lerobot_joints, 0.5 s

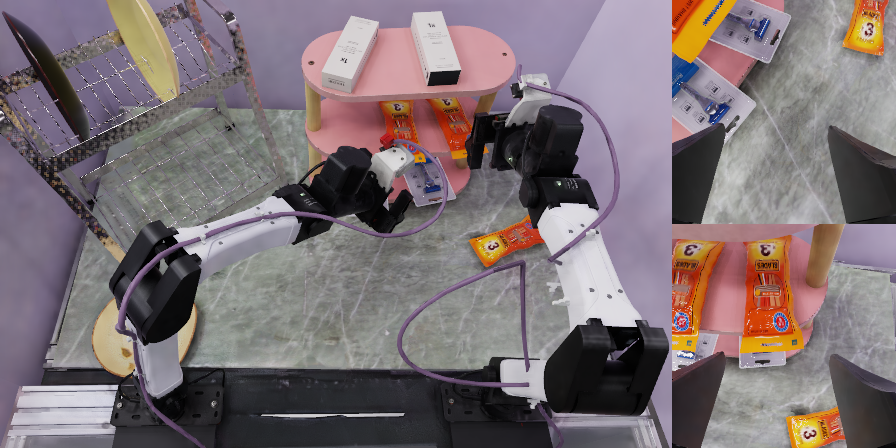R joints -3 74 66 -13 -10 -4, 412 -298 290, 92 13 -36, 14 -99 1, 87. L joints -49 106 81 -4 5 3, 344 -107 189, 51 -71 -48, -81 -58 0, 86. Camera -176 11 958, 52 -2 -85, -2 -100 1
{"right_j1.pos": -3.3, "right_j2.pos": 74.1, "right_j3.pos": 65.8, "right_j4.pos": -13.3, "right_j5.pos": -10.4, "right_j6.pos": -4.4, "right_grip.pos": 99, "left_j1.pos": -48.9, "left_j2.pos": 106.3, "left_j3.pos": 81.3, "left_j4.pos": -4.3, "left_j5.pos": 4.9, "left_j6.pos": 3.0, "left_grip.pos": 99}

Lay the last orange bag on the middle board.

{"right_j1.pos": -4.1, "right_j2.pos": 79.0, "right_j3.pos": 80.6, "right_j4.pos": -33.4, "right_j5.pos": -4.0, "right_j6.pos": -2.2, "right_grip.pos": 100, "left_j1.pos": -53.4, "left_j2.pos": 116.8, "left_j3.pos": 85.5, "left_j4.pos": 2.0, "left_j5.pos": 2.2, "left_j6.pos": 1.5, "left_grip.pos": 100}
